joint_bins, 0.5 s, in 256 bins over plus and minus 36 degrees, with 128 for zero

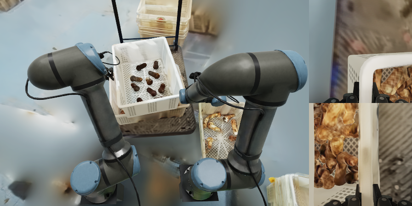R joints -87 -117 -127 -19 112 -2, 493 -236 389, 11 37 -92, 12 -93 -35, 19. L joints -68 -131 -93 -53 69 16, 671 255 389, 5 -38 -92, 12 -92 38, 19. Camera -123 -35 1366, 52 0 -85, -3 -100 -1

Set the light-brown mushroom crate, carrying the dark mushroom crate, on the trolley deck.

120 120 123 142 128 132 0 117 115 142 128 128 127 0
